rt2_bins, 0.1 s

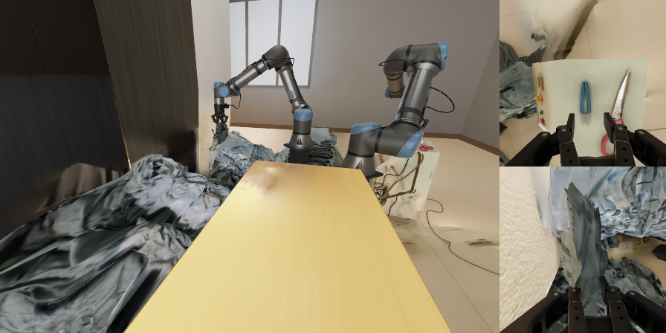R 408 -707 629, 0 0 -100, -73 68 1, 31. L -715 35 634, -8 0 -100, -67 74 5, 48. Camera 874 908 975, -37 -85 -38, -91 40 0

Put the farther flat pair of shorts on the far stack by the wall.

0 97 101 123 128 127 93 255 128 128 128 128 128 128 116
